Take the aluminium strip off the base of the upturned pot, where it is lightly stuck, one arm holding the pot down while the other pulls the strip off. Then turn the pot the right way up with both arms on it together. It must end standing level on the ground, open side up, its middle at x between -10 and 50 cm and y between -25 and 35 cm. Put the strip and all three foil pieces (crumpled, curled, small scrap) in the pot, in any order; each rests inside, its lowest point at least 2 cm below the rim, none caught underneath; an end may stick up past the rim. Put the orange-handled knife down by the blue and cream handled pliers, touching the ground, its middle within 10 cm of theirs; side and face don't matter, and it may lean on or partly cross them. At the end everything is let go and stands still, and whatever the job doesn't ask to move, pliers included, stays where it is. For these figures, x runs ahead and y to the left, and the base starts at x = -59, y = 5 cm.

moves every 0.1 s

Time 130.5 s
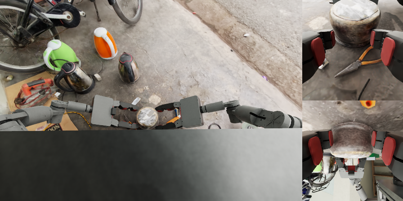C566 R515732320418558498502499400106e609613280 L477731321582558503500504400106e382614274 E500565

R497500500e491499503 L504500500
R496500500e490499504 L504501500
R496501500e490499504 L503501500
R496501500e490499504 L503500500
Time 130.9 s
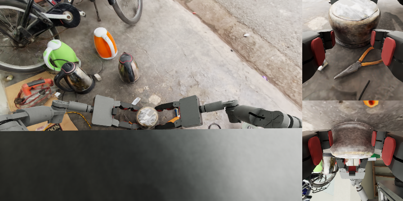C566 R514733321419558499501499400106e608613280 L478731321582558502500504400106e382614274 E500565

R496500500e490499503 L504500500
R496500499e489499503 L504501500
R496500499e490499503 L504501500
R496500499e489499504 L504500500
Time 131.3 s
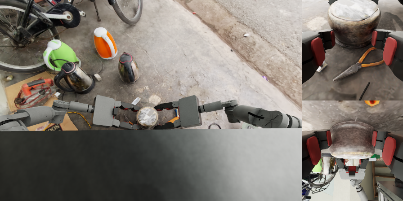C566 R514733321419559499501500400106e608613280 L479731321581558502500504400106e383614274 E500565

R497500500e490499504 L503500500
Re490499503
Re491499503
Re491499503
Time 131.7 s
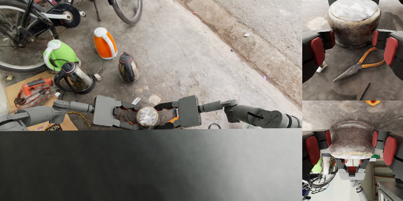C566 R513733321419559499502500400106e608613280 L480731321581558503500504400106e382614274 E500565

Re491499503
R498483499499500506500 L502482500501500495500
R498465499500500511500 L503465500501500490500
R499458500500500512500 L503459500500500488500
